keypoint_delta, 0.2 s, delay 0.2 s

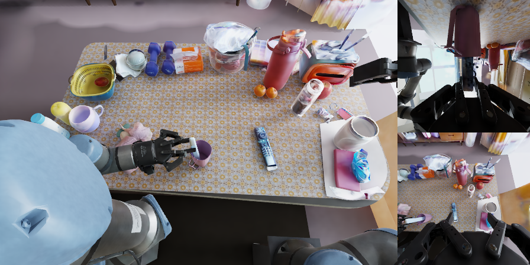R 353 345 280, 1 90 44, 100 1 -4, 88. L -39 592 248, 98 5 21, -21 -1 98, 30. Camera 757, -2 90 44, 100 3 0

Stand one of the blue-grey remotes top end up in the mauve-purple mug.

L499511500506498470494497528
